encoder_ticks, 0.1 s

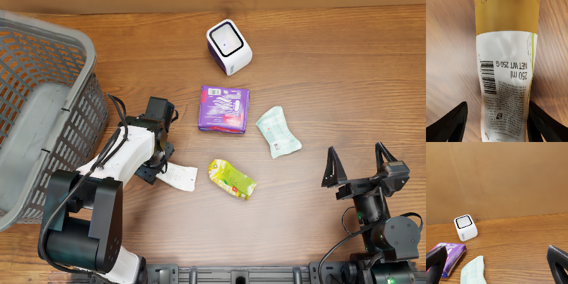R joints 4 0 1 -1 -3 10, 242 -225 213, 99 12 3, 12 -98 -15, 101. L joints -12 98 53 -45 -11 -72, 271 222 30, 3 18 -98, 86 -50 -6, 58. Camera 19 47 907, 34 2 -94, -1 -100 -3
2094,2049,2059,2034,2016,2166,101,1912,3164,2646,1534,1926,1228,58

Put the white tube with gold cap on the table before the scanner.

2094,2049,2059,2034,2016,2166,101,1911,3161,2648,1527,1926,1227,59
